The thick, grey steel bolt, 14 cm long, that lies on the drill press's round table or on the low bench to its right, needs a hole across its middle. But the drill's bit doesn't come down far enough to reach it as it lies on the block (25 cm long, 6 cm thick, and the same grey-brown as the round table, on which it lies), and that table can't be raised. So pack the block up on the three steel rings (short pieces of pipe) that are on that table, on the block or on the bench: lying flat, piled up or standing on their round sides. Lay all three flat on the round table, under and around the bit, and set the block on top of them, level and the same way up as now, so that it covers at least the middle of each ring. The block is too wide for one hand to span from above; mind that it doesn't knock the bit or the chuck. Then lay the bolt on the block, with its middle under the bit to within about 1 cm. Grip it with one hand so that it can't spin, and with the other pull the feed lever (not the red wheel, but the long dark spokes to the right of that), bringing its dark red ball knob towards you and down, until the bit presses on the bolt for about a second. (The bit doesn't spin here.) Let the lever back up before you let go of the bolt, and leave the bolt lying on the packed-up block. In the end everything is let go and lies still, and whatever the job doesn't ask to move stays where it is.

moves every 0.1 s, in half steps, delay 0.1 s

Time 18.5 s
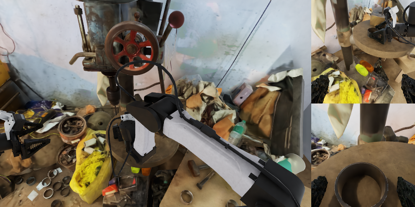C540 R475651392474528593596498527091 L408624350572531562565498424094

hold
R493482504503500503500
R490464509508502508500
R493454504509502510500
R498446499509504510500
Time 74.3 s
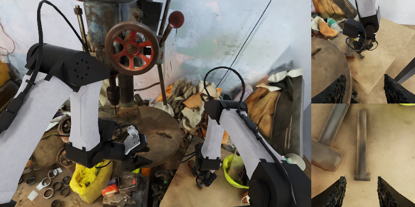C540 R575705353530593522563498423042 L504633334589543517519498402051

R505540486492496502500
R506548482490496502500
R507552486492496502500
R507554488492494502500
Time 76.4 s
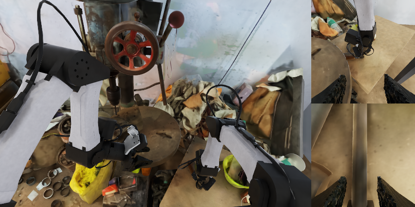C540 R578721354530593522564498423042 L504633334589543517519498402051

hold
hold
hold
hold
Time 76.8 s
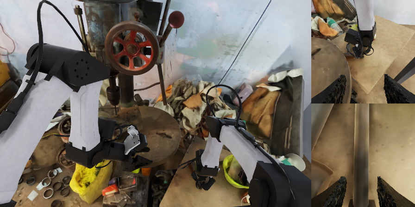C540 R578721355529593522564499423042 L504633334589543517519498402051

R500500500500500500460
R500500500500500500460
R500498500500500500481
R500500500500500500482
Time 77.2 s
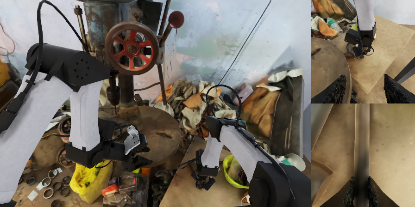C540 R578721355529593522564499423018 L504633334589543517519498402051

R500500500500500500482
R500498500500500500482
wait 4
R499478521506498500490
R498458542515494500490
R493420547515484500490
R490382560518474499490
R482354577524446498490
R473342599532422498490
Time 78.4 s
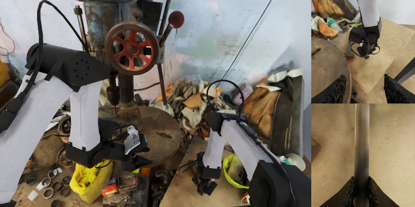C540 R574712343523596516572494431018 L504633334589543517519498402051

R467352597535408499490
R463364583532402498490
R462380553525402500490
R460390529517400502490
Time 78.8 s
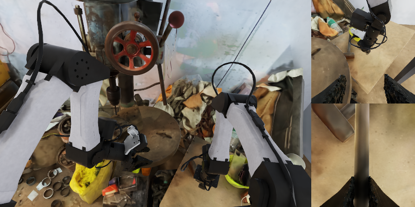C540 R569695345509596526595500468018 L504633334589543517519498402051

R459394518516400504490
R459394517516398506490
R459392518521398509490
R461392516521398511490
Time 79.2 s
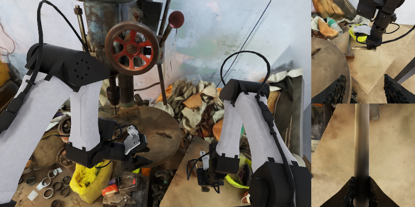C540 R564683337493597523599504513018 L504633334589543517519498402051

R462396503519398512490
R463398491516398515490
R459402484514400515490
R456404480513400517490
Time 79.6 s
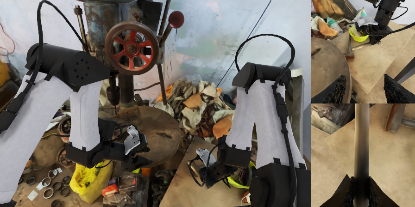C540 R561670334480596519583506556018 L504633334589543517519498402051

R452406489513402517490
R447406495511404518490
R442408498508406516490
R437408495503406514490
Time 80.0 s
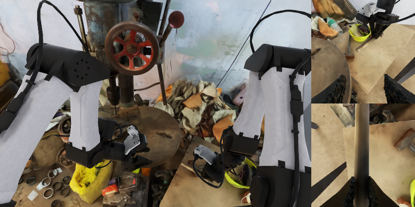C540 R558658333471595511550506586018 L504633334589543517519498402051

R422412501501404514490
R414414509501406512490
R413420522503416514490
R416426525503424514490
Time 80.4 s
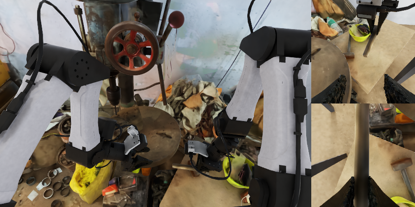C540 R548648336468595497505505600018 L504633334589543517519498402051

R434444523503448514490
R450456523505468513490
R467464515503484512490
R472466511503492512490
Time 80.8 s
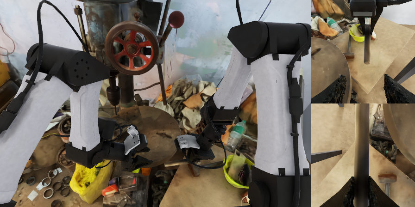C540 R542645339469595492483503599018 L504633334589543517519498402051

R474468513503494512490
R475468515503496512490
R475468515503496512490
R475468515503498512490
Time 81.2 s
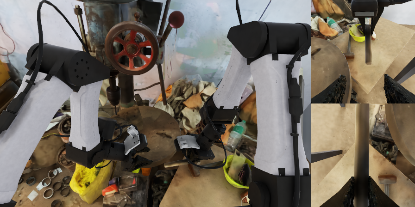C540 R541645338468594491482503598018 L504633334589543517519498402051

R477470514505498511490
R482478511502498508490
R491490504
R496498499
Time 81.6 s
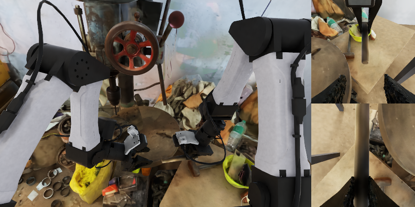C540 R539641341465593492481501598018 L504633334589543517519498402051

R501502496
R501502496
hold
hold
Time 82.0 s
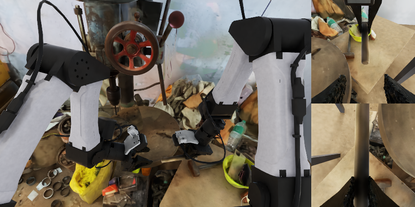C540 R538641340464593492481501598018 L504633334589543517519498402051

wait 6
L506500509502498500495
L513500517506496499495
L528508520504494499500
L539514525504494499500
L554522526504492501500
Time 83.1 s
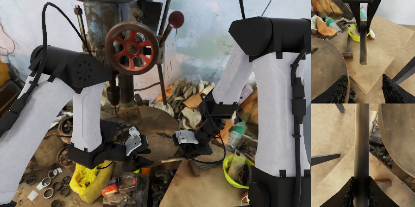C540 R538641340464593492481501598018 L507635333589543515518496402046

L561526528502492501500
L561526528504492501500
L557522529504492501500
L544514528506492500500
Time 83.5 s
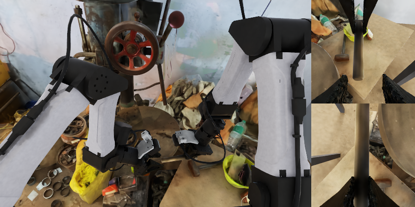C540 R538641340464593492481501598018 L517640333589545512516495401046

L538508528508494498500
L524502523508494498500
L516498521508494498500
L509496518508494498500
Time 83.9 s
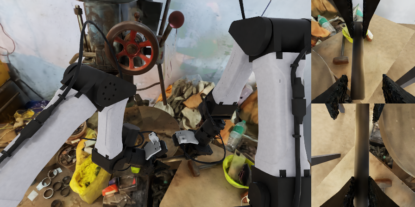C540 R538641340464593492481501598018 L521642334589544512516495401046

L507494519508494498500
L507494521508494498500
L507492521508494498500
L507492521508494498500
L507492519508494498500
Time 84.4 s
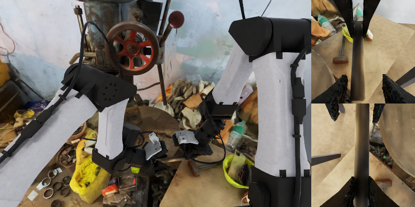C540 R538641340464593492481501598018 L521642334589544513517496401046

L503494514506496499500
L502496508
L501498504
hold
